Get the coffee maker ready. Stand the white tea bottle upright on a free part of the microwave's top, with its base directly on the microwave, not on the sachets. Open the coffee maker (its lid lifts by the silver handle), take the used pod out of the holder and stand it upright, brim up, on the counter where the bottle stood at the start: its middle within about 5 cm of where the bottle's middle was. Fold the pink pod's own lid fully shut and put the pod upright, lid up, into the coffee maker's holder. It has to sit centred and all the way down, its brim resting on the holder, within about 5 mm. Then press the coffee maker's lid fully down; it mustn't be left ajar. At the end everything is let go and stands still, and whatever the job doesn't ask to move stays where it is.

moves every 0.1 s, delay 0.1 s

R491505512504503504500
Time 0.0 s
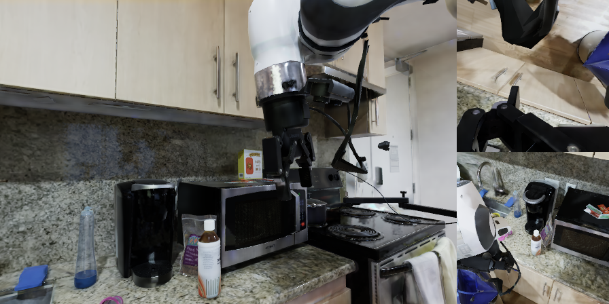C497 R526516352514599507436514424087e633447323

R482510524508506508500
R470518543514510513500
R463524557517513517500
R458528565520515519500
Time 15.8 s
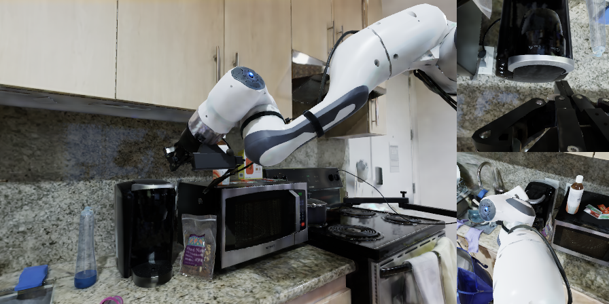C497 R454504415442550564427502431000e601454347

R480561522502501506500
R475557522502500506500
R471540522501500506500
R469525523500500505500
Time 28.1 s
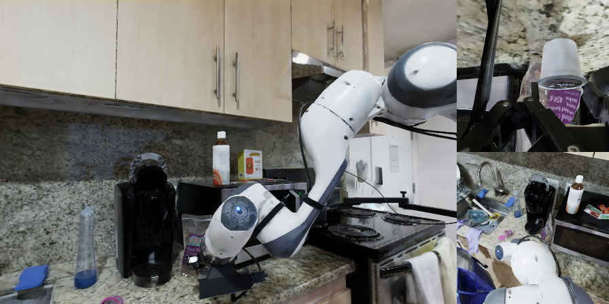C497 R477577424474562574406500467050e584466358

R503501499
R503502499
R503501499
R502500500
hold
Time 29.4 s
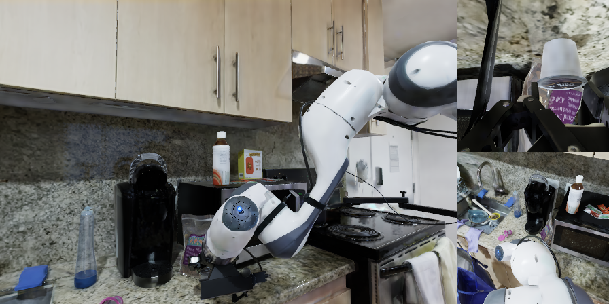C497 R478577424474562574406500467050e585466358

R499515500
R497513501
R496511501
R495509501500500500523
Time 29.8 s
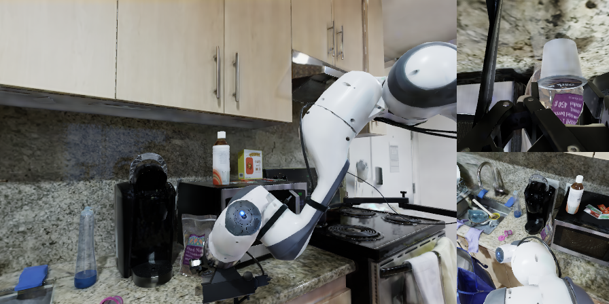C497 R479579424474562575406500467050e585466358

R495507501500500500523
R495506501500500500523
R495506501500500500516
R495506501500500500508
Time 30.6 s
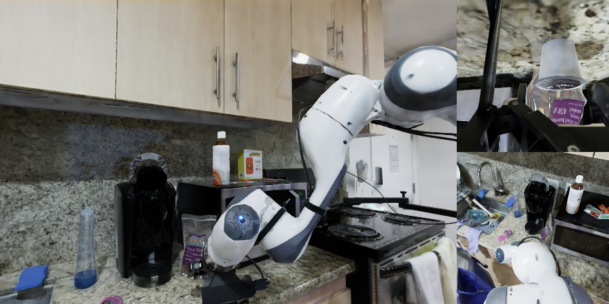C497 R478582424474562574405500467073e583467359

hold
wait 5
R503487496
R504475491
R497467483502490494500
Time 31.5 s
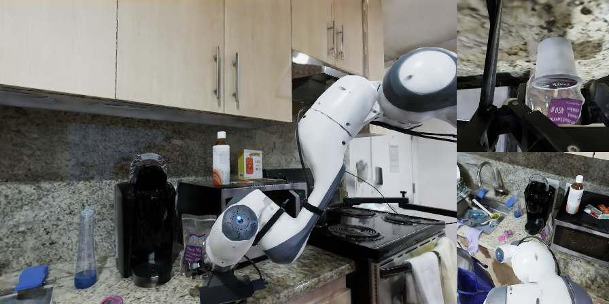C497 R478581424474561575406500467073e583468359

R491463476504480487500
R484474471505470480500
R479486470506463476500
R475495472506459474500
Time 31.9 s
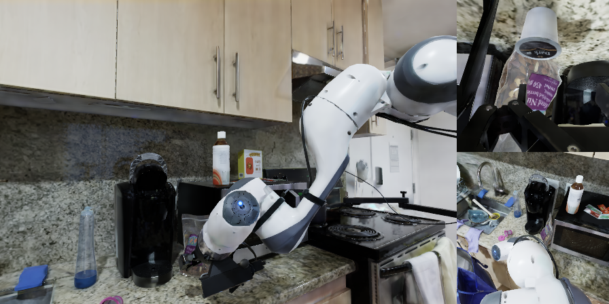C497 R473572421468559574412510454073e585465356

R471500474507457474500
R467500478508455474500
R464502480508455475500
R462504482507455475500
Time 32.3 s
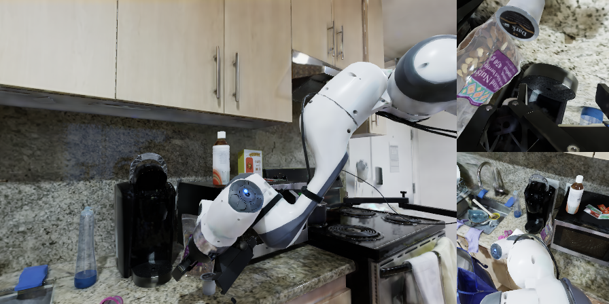C497 R464571411455564562449538423073e585465357

R463506482506457475500
R470504486504468482500
R469503486503469484500
R475502488501475488500
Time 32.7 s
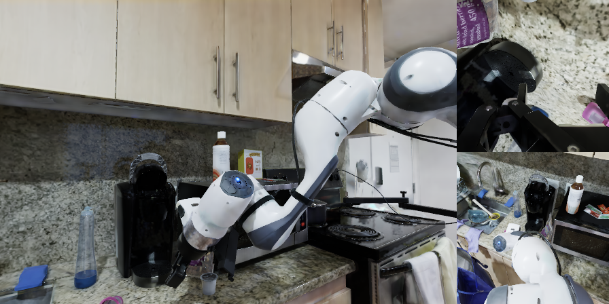C497 R456572407451571550491553416073e583468360

R473501487502473487500
R478500490501477490500
R474499489502474488500
R478499492501478490500
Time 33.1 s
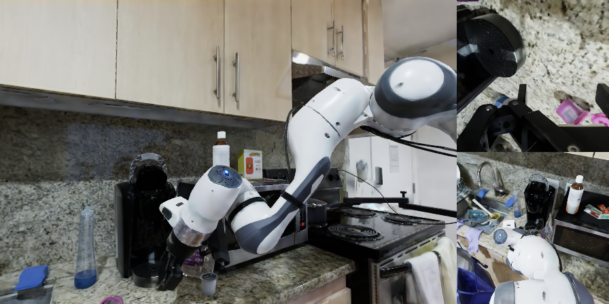C497 R450573403451577541519556419073e581471364

R473499489502473486500
R471500488504469483500
R474499490503474486500
R469498488503470484500
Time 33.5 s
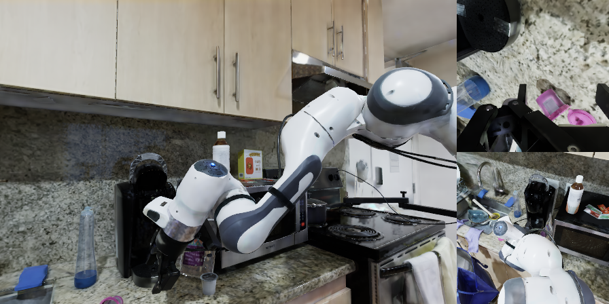C497 R444573399453582533548555431073e579476368

R467499488504466482500
R462499486505460478500
R459498485504459478500
R457499485504459478500
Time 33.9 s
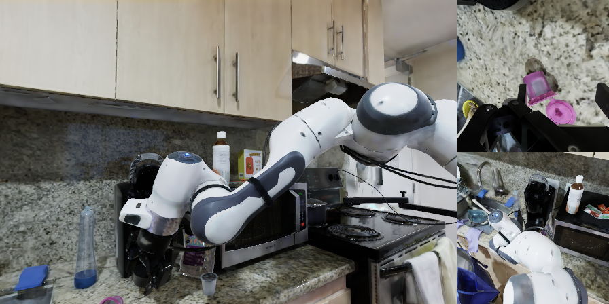C497 R437574394463589526579545458073e574484370

R459501485502462480500
R461502486501466482500
R470502492499477489500
R479502498497488495500
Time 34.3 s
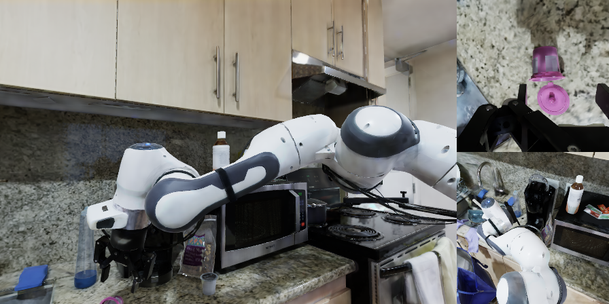C497 R428573388476595522596526495073e563496367

R488501503495495499500
R493498508495498500500
R496495507495499501500
R497494504495499501500
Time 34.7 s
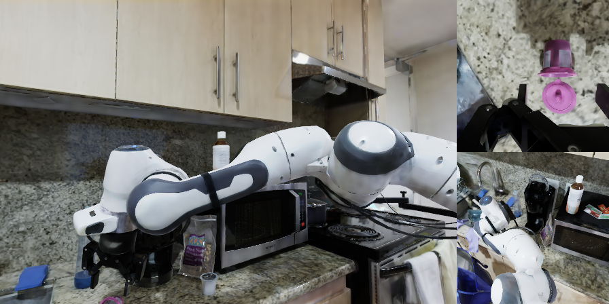C497 R425575388478595520597523501073e559503364

R497495501496499501500
R499497499
hold
hold
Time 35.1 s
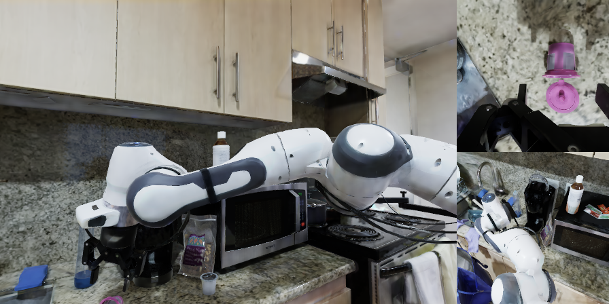C497 R424574388477596517597523501073e558505364

hold
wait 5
R499503501509503499500
R496506502519506498500
R495517503521507498500
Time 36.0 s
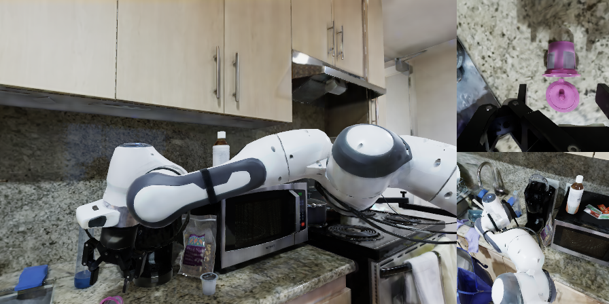C497 R424574388477596518597523501073e558505363

R495525502520507499500
R495529504514505500500
R496531508510504501500
R495526511507503502500
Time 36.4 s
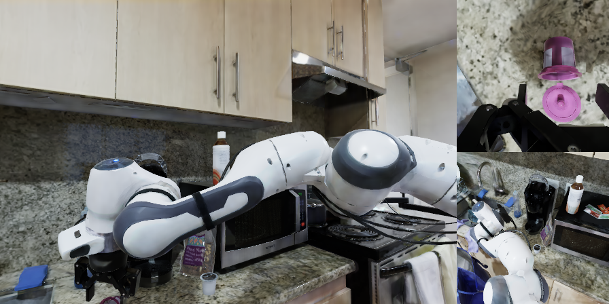C497 R424583386482593532598519501073e555507358

R493520511505502503500
R491510508505501504500
R490502506505501504500
R489497505505501505500
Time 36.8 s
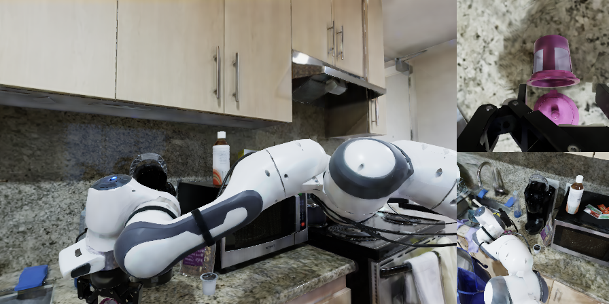C497 R425590388483593533598518500073e554510358

R489496505504501505500
R490496505504501504500
R491496505504501504500
R492497504504501503500
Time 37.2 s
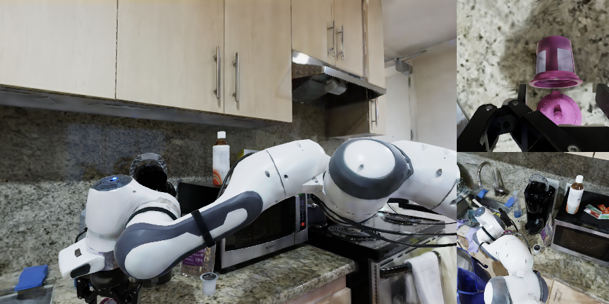C497 R425590388482593533598519500073e554511358

R494499502503501502500
R496500501
R498501500
hold
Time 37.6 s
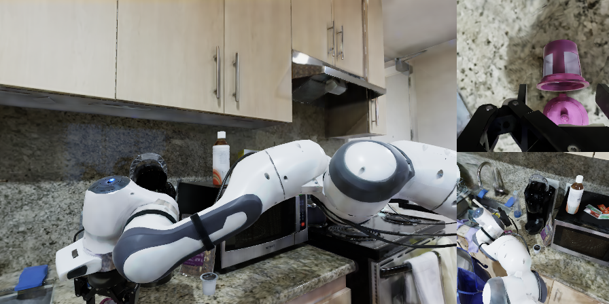C497 R423589389480591537598521500073e554511357

hold
hold
hold
hold
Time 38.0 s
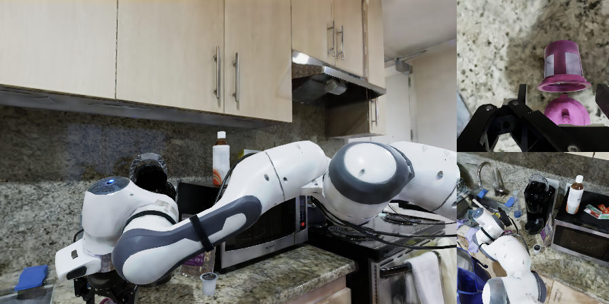C497 R422589389480591537598521500073e553512357

hold
R501500500500500500460
R501499500500500500460
R501499500500500500460
R501500500500500500460
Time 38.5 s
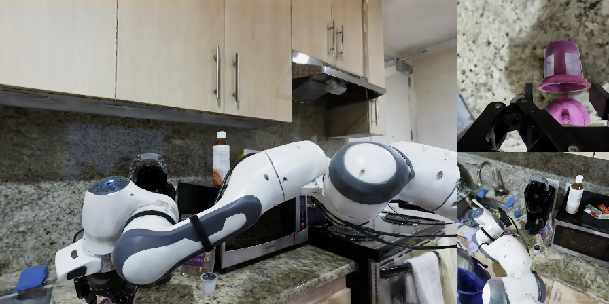C497 R422589389480591537598521499061e553512357

R501500500500500500460
R501500500500500500460
R503487497500500500460
R506474493
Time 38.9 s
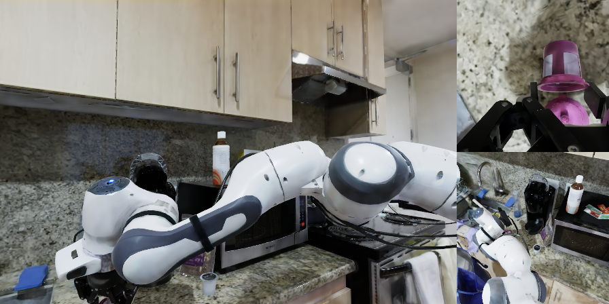C497 R422589389480591537598522500052e554511357

R513454495497509507490
R521439497494517513490
R530436504490527519490
R539440510487533523490
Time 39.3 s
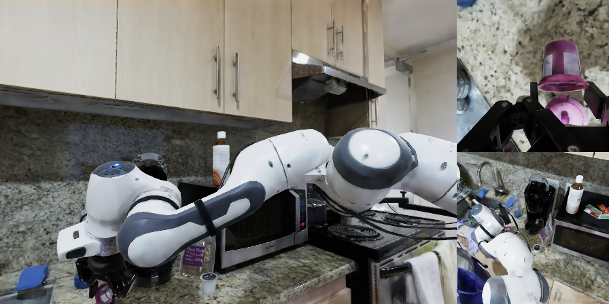C497 R421580389476589538595529493052e555506358

R545447513485536525490
R548453513484538526490
R549456511483539526490
R549456510484540527490
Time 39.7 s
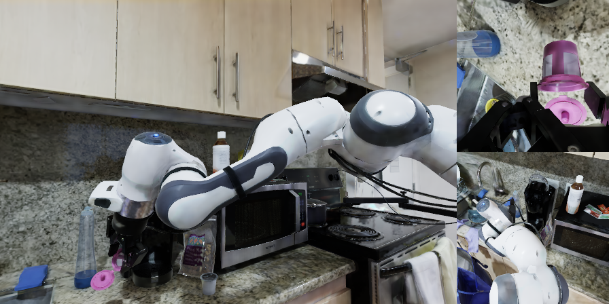C497 R427560396461585537570553453052e568486364

R548454511484540527490
R547453512485541527490
R546451513485541527490
R545450514486541528490
